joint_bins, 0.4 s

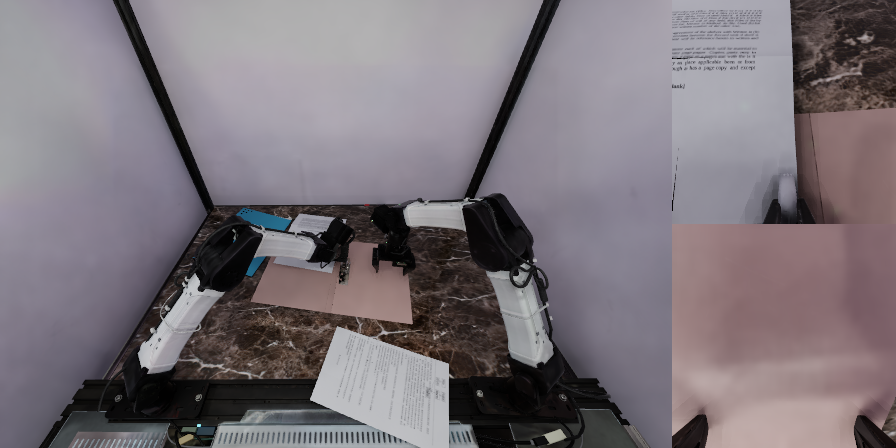R joints 35 128 96 -57 1 40, 364 -176 14, 1 0 -100, -14 -99 0, 85. L joints -48 140 102 -9 -26 -25, 459 6 16, 71 -14 -69, -20 -98 -1, 8. Camera -165 3 675, 76 0 -65, 0 -100 -1

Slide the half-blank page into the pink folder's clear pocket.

128 128 128 128 128 128 226 126 122 116 136 125 128 0
